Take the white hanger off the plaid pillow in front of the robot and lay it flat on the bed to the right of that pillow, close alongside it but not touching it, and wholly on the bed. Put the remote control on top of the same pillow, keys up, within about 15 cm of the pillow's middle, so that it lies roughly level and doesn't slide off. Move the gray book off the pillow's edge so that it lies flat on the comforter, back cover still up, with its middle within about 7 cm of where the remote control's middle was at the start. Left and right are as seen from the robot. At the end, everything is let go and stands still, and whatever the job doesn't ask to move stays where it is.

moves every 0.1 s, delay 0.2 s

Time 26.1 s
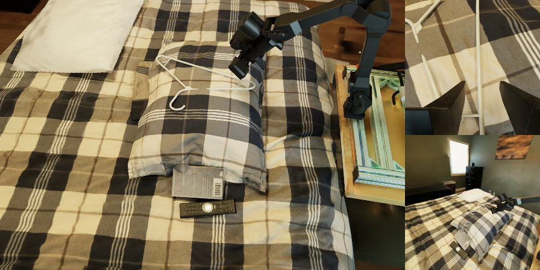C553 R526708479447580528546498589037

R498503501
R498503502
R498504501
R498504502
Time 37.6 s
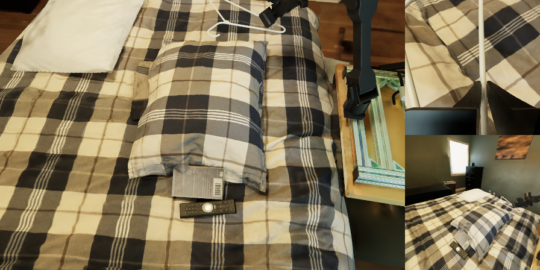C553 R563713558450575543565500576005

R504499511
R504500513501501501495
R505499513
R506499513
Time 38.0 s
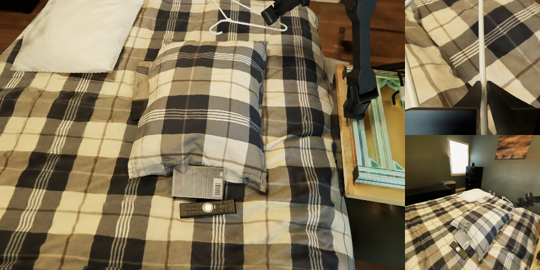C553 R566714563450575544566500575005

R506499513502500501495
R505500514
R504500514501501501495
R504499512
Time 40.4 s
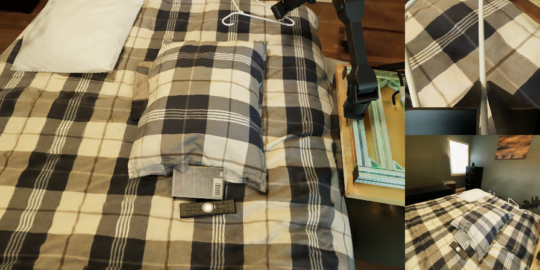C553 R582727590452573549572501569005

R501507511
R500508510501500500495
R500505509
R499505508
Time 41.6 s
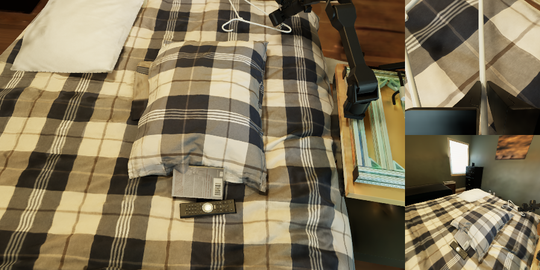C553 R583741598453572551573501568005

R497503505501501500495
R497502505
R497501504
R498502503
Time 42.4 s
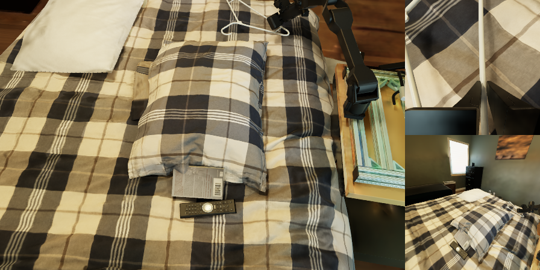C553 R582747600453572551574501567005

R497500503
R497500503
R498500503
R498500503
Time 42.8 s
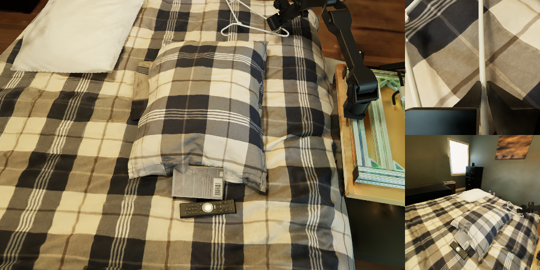C553 R582748601453572551574501567005

R498499504
R497500503
R498501503501500501495
R498499502
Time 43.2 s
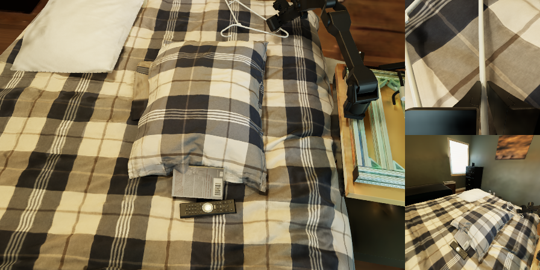C553 R582750601453572551574501567005

R497496502
R498496502
R498495502
R498496501
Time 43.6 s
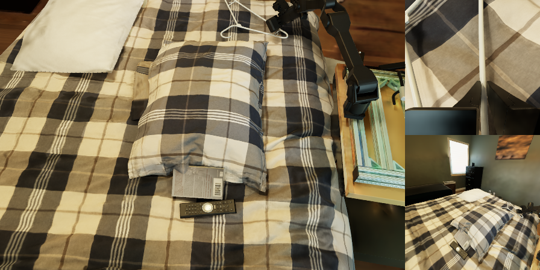C553 R582751602453572551574501567005

R498496501
R499497501
R499497501
hold
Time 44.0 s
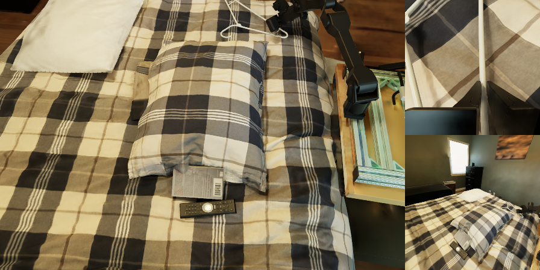C553 R582751602453572551574501567005

hold
R500500501
R500504500
R500506500
R500506500
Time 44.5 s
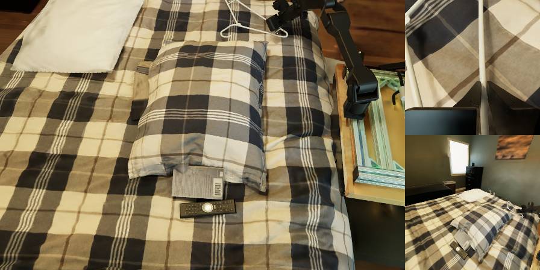C553 R582750602453571552574501567005

R500504500
R499503500
R500505500
R500505499
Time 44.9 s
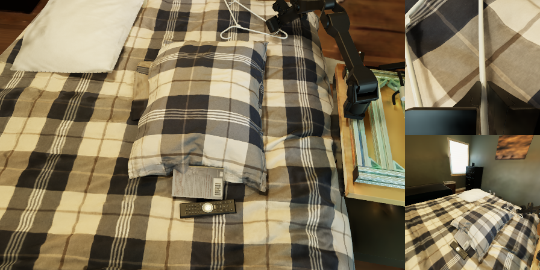C553 R582752602453572552574501567005

R500505500
R500504500
R500504500
R500505499
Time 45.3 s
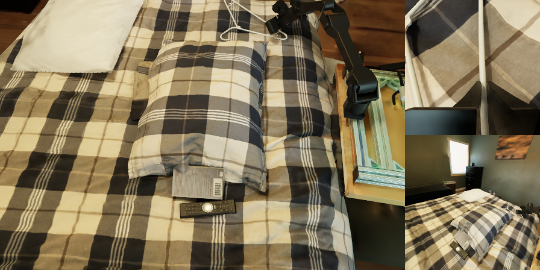C553 R582754602453572552574501567005

R500506500
R500505500
R499505499
R500504499
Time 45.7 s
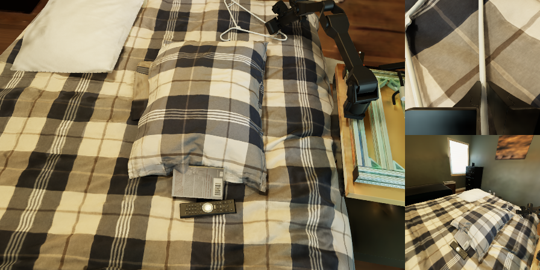C553 R582755602453571552574500567005

R501506499
R500507499
R500508499
R499505500
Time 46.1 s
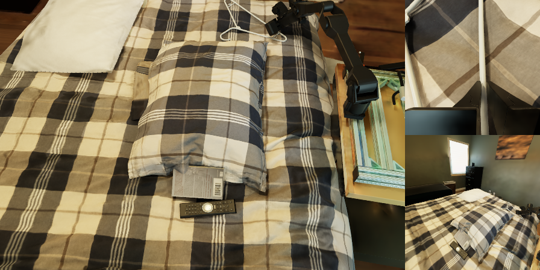C553 R582756602453571552574500567005

R499505499
R501506499
R501507499
R500500500
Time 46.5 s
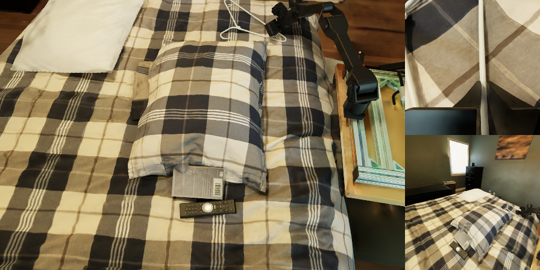C553 R581757602453571552574500567005

R500500500
R502502500
R501504499
R501502500500500500525
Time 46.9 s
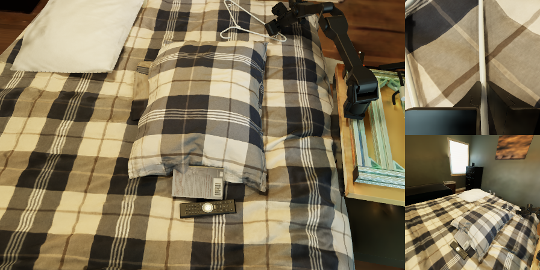C553 R581757603452571552574501567005

R500502499500500500525
R500502499500500500522
hold
hold
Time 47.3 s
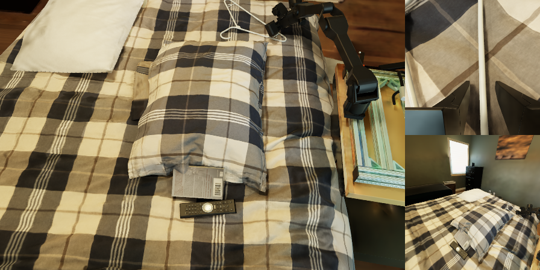C553 R582758602452571552574501567029

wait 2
R501493498
R503486497
R504471496
R504459497
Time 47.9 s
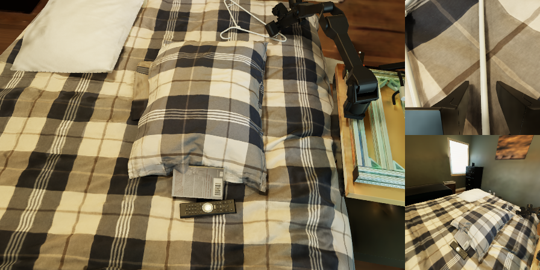C553 R582756602453571551574501567030

R503472499
R502490500
hold
hold
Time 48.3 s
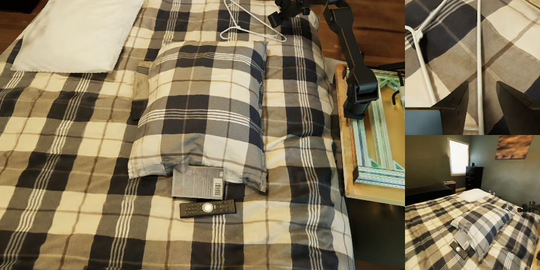C553 R583745601452571552574501567030

hold
R500498501
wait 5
R500489489
R500478478500498499500
R501468466500497499505
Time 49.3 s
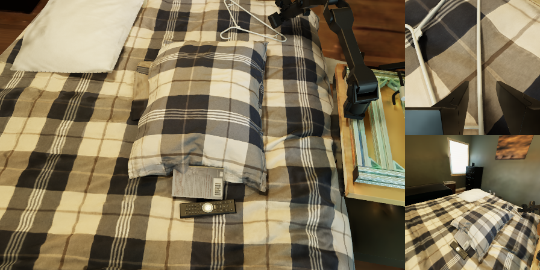C553 R583745600453571552574501567030

R500463458499496499505
R498463453499495499509
R496464452499495499507
R497479466499497499508
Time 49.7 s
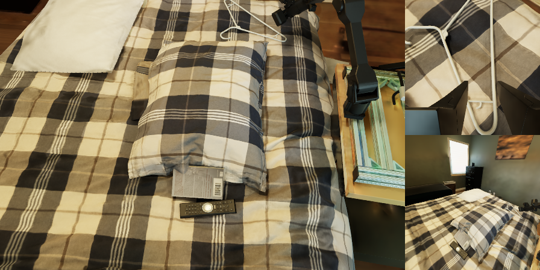C553 R583731587451572549571500570033

R497488480499498499506
R497495486499499499505
R498494487
R497494487500499500500
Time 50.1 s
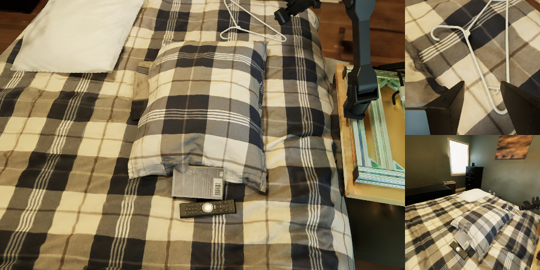C553 R582722575450573546568500573040

R498493488
R498493487500499500500
R498493487
R497494486500498499505
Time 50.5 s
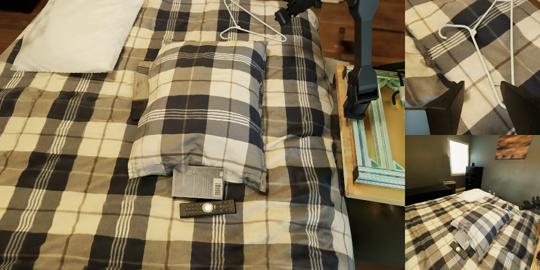C553 R581720570449573546567500574040

R496496486499498499505
R496496486
R496496486500499499500
R497496486500498499500
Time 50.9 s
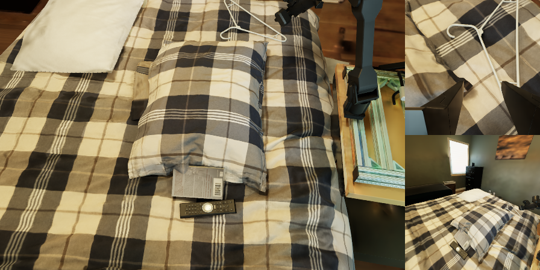C553 R579717564449574544565500576042

R497496487
R497495487499498500500
R496496486
R496495487500498499505
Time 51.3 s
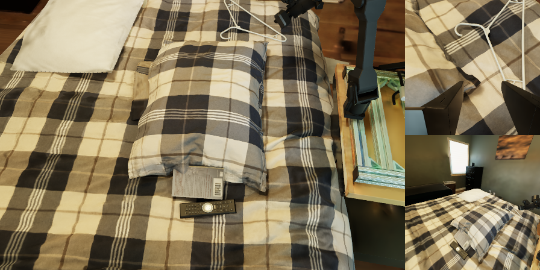C553 R578715559448574543564500577042

R495497486500498499505
R496497486
R495498485499499500500
R495497486
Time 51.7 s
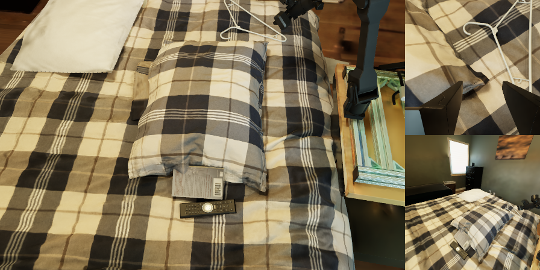C553 R576713554448575541562500579044

R495497486499498499500
R496498486
R495498486500498499500
R497500492
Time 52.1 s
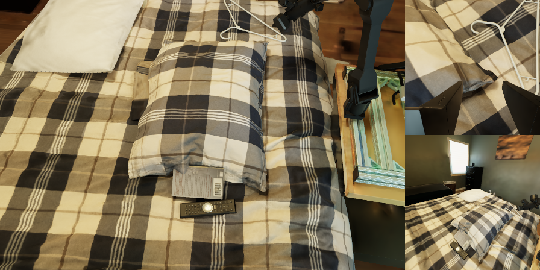C553 R574712548447575539560500580044

R497500492
R496499489499499500500
R494499486
R495499487499499499500
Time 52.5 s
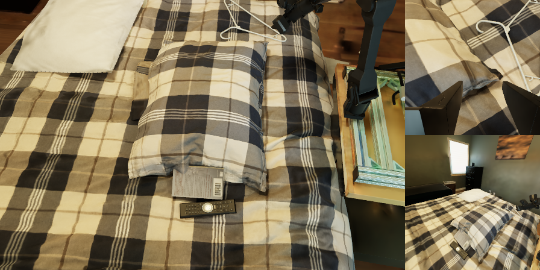C553 R572711544447576539559500581044

R495500486500498499500
R494499486
R495500486500499500500
R494498487500499499500
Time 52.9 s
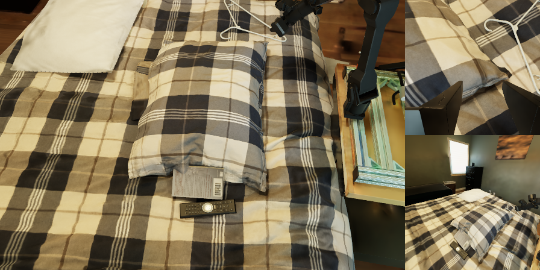C553 R570710539447576537557500582044

R494499487499499499506
R495500487499498499506
R494500486499498500505
R494501486
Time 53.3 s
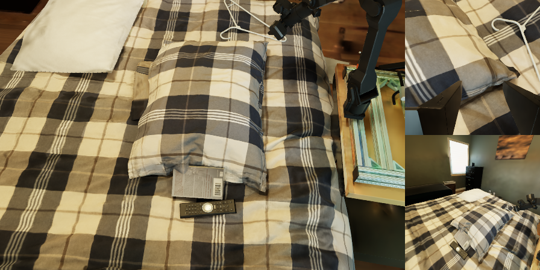C553 R567710533447577535555500584046

R494500486500499500500
R494500486500499499500
R494500487500499499500
R494501487499499499500
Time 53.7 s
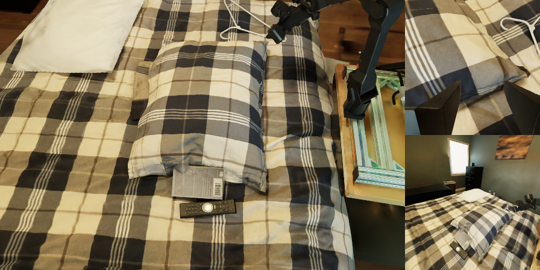C553 R564710528446577534553500585047

R495500487499498500500
R494501486
R494501486500499499500
R494500486500499499500
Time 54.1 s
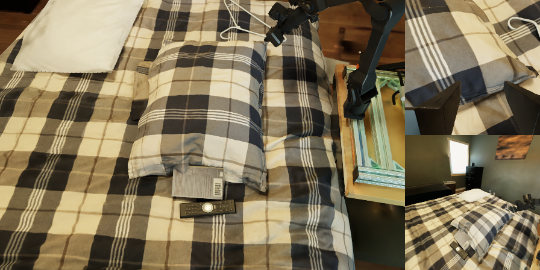C553 R562710522446578532551500586047

R494499487
R494500486499498500500
R494501486
R494499487500498499500
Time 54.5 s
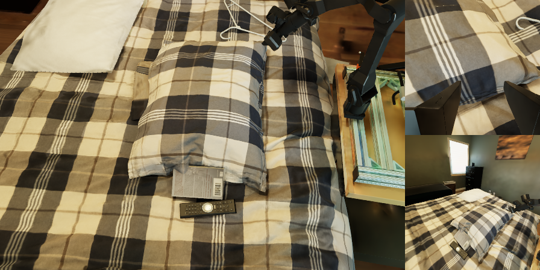C553 R559709517446578531549500587047

R497500492
R497501492499500500506
R495500489499500500506
R494501486499499499505
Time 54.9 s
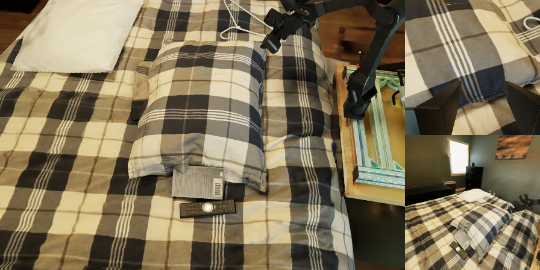C553 R557709513445578529547500588048

R494500487
R495500488500499500500
R494499487500498500500
R494500486
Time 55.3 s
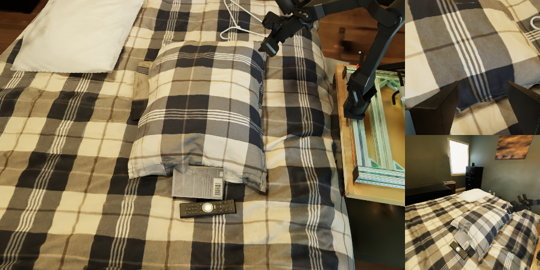C553 R555709508445579528546500589051

R494499487500499499500
R497500492
R496500492
R495500490499499500500
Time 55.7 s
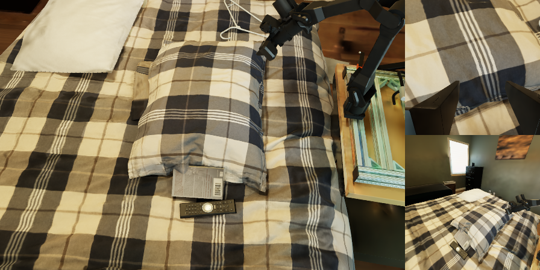C553 R552709502445579527544500590051

R494500486
R494500486500498500500
R495501486
R494501487500499499500
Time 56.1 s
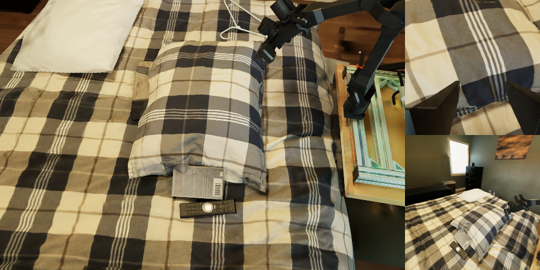C553 R550709498445580525543501590051

R494500487
R493499487499499500500
R494499487499498500506
R494500487500498500506
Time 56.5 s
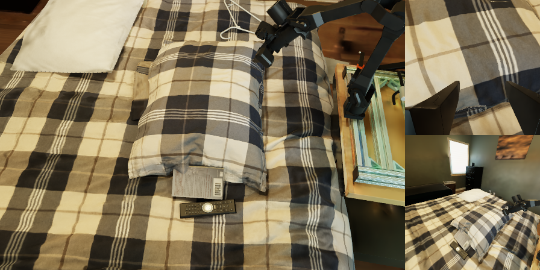C553 R548709493445580524541500591051

R494500486500499499505
R494499486500499499500
R494500487
R494499487500498500500
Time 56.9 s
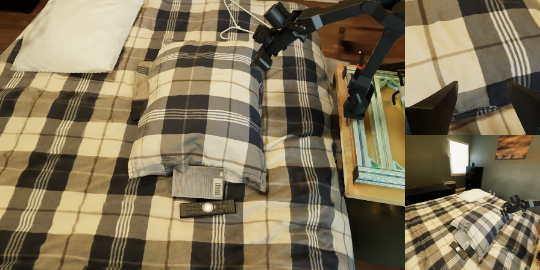C553 R545708487445581523539500592054

R494500487
R494500487499499500500
R494500487499499499500
R494500487
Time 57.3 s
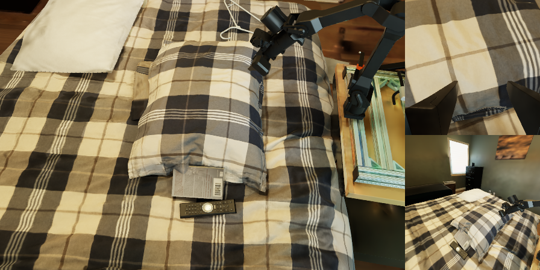C553 R543708482445581521536501593054

R493500487500498500500
R494500487
R494500487499499499500
R493500486
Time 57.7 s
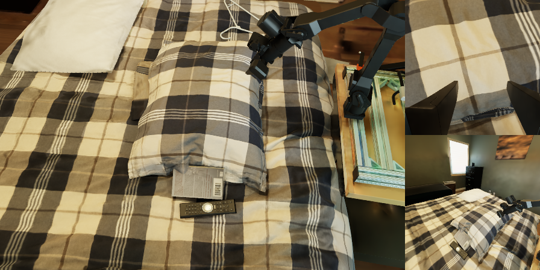C553 R540708477445581520535501594054

R493499487500499500500
R494500487500498500500
R493500487500498500506
R493499487500499500506
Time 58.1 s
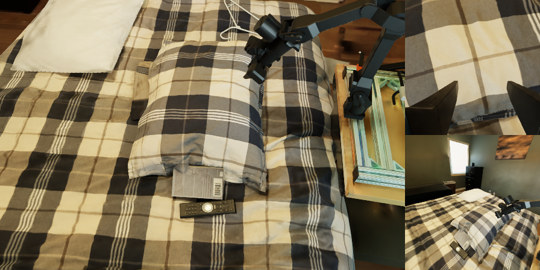C553 R537708471445582518533501594054

R494500487500499499505
R494500487
R494501487499499499500
R493499487
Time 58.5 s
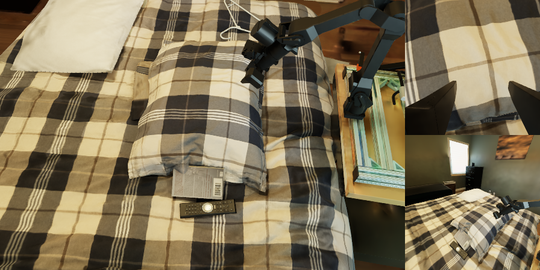C553 R535708466445582517531501595057

R493500487500498500500
R494500487
R497500493
R496500492499499499500
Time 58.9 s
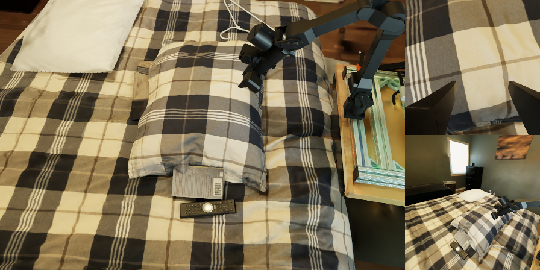C553 R532708460445582515529502596057

R495501489
R494500486499498499500
R494501486
R494500487
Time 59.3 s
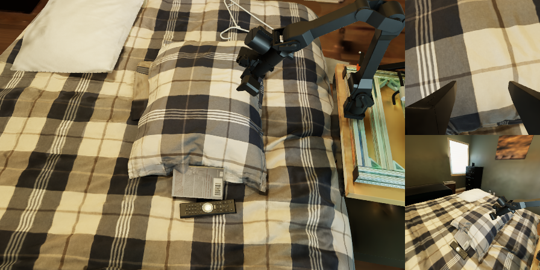C553 R530708456446583513527502596057

R494500487500499500500
R494501488500498499500
R494501487
R493501487500499500506
